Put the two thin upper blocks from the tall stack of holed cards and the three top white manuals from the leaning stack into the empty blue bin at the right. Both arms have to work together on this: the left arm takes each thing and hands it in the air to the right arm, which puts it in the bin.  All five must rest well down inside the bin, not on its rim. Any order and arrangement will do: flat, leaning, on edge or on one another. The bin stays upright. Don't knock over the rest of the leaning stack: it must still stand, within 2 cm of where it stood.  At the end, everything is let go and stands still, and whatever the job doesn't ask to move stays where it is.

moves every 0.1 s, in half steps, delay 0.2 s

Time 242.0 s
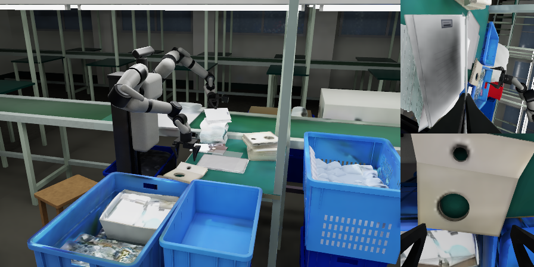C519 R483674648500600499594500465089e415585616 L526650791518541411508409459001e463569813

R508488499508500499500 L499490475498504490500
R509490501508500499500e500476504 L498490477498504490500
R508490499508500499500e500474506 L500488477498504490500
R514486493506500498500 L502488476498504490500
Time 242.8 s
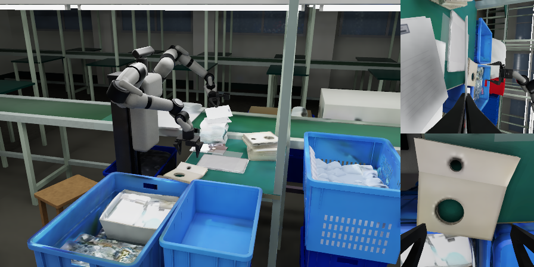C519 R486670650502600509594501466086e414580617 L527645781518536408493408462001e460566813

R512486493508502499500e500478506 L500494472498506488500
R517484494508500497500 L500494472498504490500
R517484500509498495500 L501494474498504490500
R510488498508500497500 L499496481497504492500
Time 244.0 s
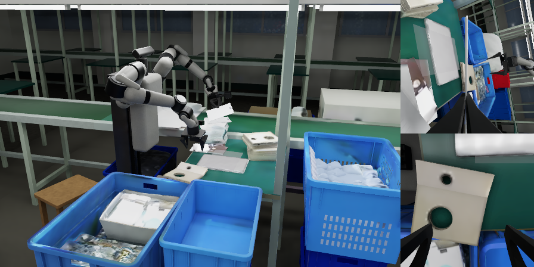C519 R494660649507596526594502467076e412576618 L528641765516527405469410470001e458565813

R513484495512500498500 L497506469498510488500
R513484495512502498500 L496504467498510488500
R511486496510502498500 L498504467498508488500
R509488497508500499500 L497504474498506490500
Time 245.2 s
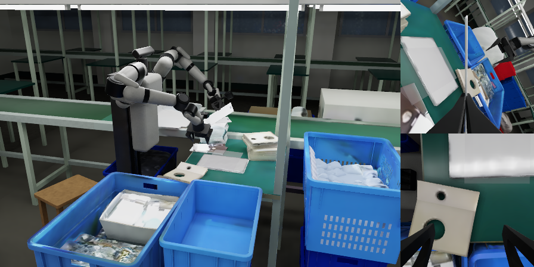C519 R502651649511589543595504468072e412576617 L529640749509518402444420480001e462568813

R515482499512500498495 L496506467498508488500
R515482501512500498500 L494508466498508488500
R516482498512500498500 L495508468498508488500
R511486500510500498500 L495510474499508492500
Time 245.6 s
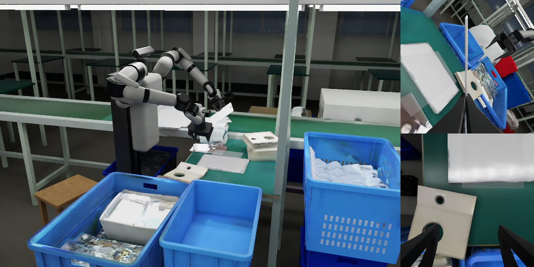C519 R504649649512587549595505468063e412576617 L530639744507516402437424483001e463569813

R513486500509500497496 L495508474499508492500
R513486501510500498500 L496508472498508490500
R516482498510500498500 L496508465498508488500
R515482501512498498500 L496508465498508488500
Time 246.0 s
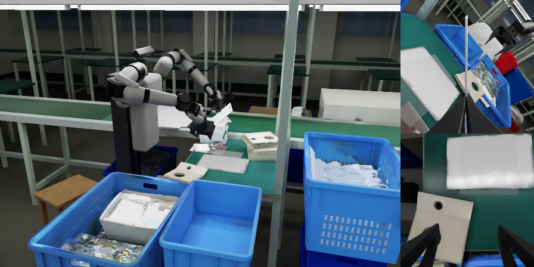C519 R506645649514583554595505468059e413577617 L530640739504514401431429487001e466571812

R515482501511498496500 L496506465495508487500
R513488500509500497500 L495508474497508491500
R513486501510500498495 L495506474498508490500
R513484501510500498495 L498504471498508488500
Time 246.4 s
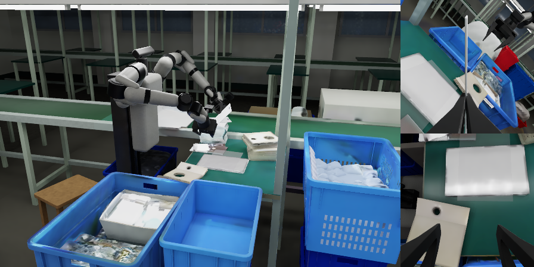C519 R509642649515579560595505469059e414577616 L529640733500511401425434492001e469574812

R515480501512500498500 L498504467497508486500
R515480501512500498500 L498506465498508488500
R516482498512500498500 L496506467498508488500
R513488500509498497500 L499504473498506490500
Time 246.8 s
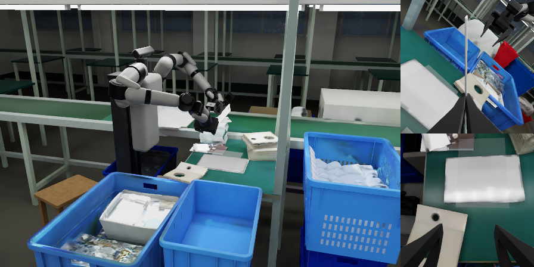C519 R511639649516574565595506469054e415578616 L529640727497510401420441497001e471576811

R511488500509498497495 L497506475498506490500
R513486501510500498495 L499506473498508488500
R517480500512500498500 L499504468497508486500
R517480500511500496500 L501506468497508486500
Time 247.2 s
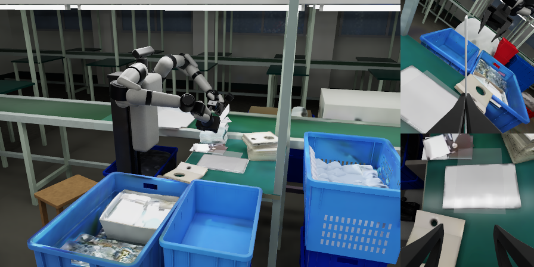C519 R513637649517571569595506470051e416579616 L529640723494508401416446500001e474578810

R515482501511500496500 L500508470497508486500
R511488500510500498500 L500508477498506490500
R511488502510500498500 L500508477498506490500
R512486504510498498500 L501506474498506488500
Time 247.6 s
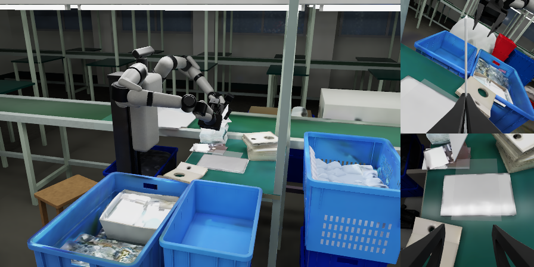C519 R516633649518566573595507470050e418581615 L529639717490506401412454506001e477581808

R515486505511498496500 L502506470497506486500
R515484505511500496500 L499506468497508486500
R515488505512500498500 L502508470497508486500
R511490502510500498500 L500506477498506490500
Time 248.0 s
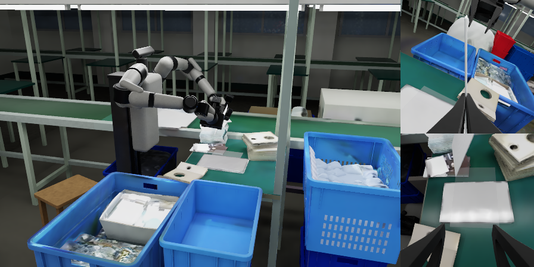C519 R518631650519561577596507471050e419582615 L530639711486505401408461511001e480584807

R510492505509500497494 L500506477498506490500
R507496508508500497494 L501506474498506488500
R510496509508500497500 L501506468497506486500
R512494510509500497500 L498508467497508486500
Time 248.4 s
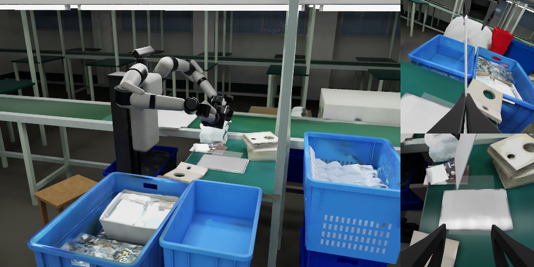C519 R520629651519556581596508472046e421584615 L530639707483505402406468515001e483587805

R512494509509500497500 L500506470497508486500
R508496505508500497500 L500506477498506490500
R509502512508500497500 L500506477498504490500
R509506518509500497500 L501506474498506488500
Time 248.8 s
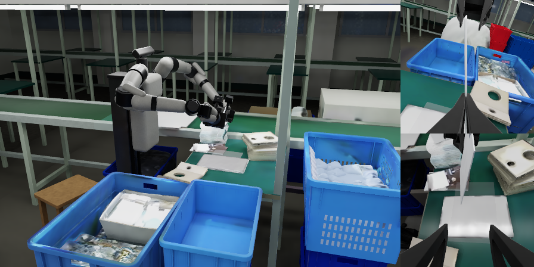C519 R521629654519552583596508473044e422586615 L530639701479505402405477520001e487591802

R511508524511500496500 L500506470497506486500
R508510523510500498500 L498506471497508486500
R506508521508500499500 L499506475498506488500
R507506519508502497500 L500506477497506491500
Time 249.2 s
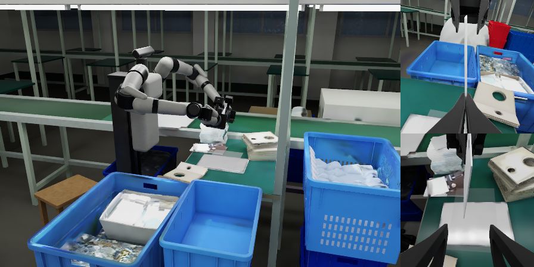C519 R523630658519546587596508474044e423588615 L531639695475505403404486524001e489594799

R505504513508502497500 L498506484498504494500
R502506518 L497506486
R503508520 L497504491
R503508520 L496502489
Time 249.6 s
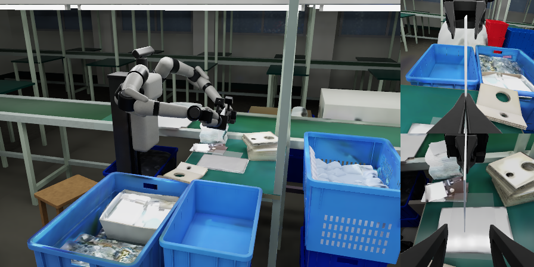C519 R524631659521543588596508473044e424590615 L531639692473504404404490527001e491596797

R502508516 L496500489
R501508515 L496502489
R503508514 L494500489
R502508512 L495500491
